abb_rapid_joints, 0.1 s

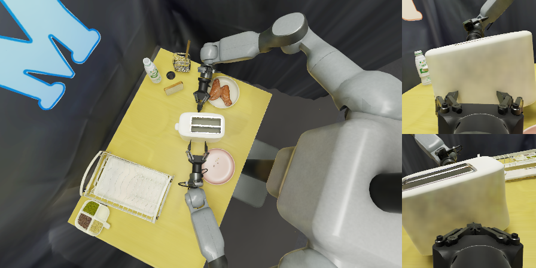R joints 4 46 -73 50 66 21 -78, 475 -127 109, -20 87 -45, 98 14 -16, 0. L joints 39 -40 36 -88 -27 -24 18, 415 14 101, 37 -91 -19, -92 -34 -20, 80. Camera 364 87 953, 6 -14 -99, -91 -41 0
T_ROB_R: MoveAbsJ [3.8,46.4,-73.1,50.3,66.1,21.2,-77.6], vmax, fine, tool0;
T_ROB_R: g_MoveTo 0.0;
T_ROB_L: MoveAbsJ [38.5,-39.9,35.7,-88.1,-27.0,-24.4,18.0], vmax, fine, tool0;
T_ROB_L: g_MoveTo 80.2;

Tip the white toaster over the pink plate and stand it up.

T_ROB_R: MoveAbsJ [3.4,48.4,-72.8,49.1,67.0,21.4,-79.4], vmax, fine, tool0;
T_ROB_L: MoveAbsJ [38.3,-41.4,35.4,-88.3,-28.0,-25.0,17.8], vmax, fine, tool0;
T_ROB_L: g_MoveTo 79.8;
